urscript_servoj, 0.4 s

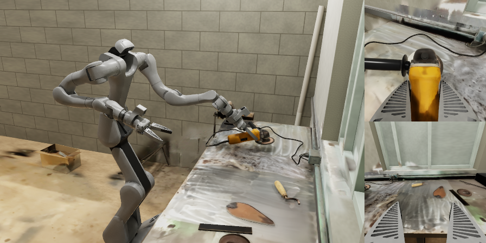R joints -142 4 9 -166 6 -24 7, 360 -255 267, 94 1 -35, 0 -100 -2, 119. L joints 39 -3 -4 -73 -27 51 46, 742 319 98, 61 35 -71, 51 -86 0, 74. Camera 956 -1673 911, -32 88 -34, 94 34 0
servoj([-2.4843, 0.0661, 0.1488, -2.8955, 0.1011, -0.4206, 0.1197]) # right
rq_move(2) # right
servoj([0.6853, -0.0558, -0.0616, -1.2731, -0.4754, 0.8864, 0.8077]) # left
rq_move(99) # left

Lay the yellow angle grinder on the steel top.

servoj([0.6381, -0.0342, -0.1299, -1.1944, -0.4664, 0.8253, 0.8455]) # left
rq_move(184) # left
